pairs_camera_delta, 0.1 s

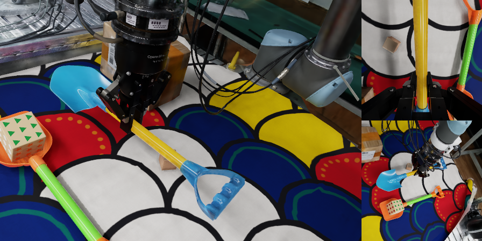R -83 3 506, -21 76 61, -64 36 -68, 18. Camera 455, 21 -76 -61

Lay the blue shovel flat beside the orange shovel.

position x=-9 y=-7 z=+3 rotation rx=-0.6 ry=+2.3 rz=+1.9 grip=-18
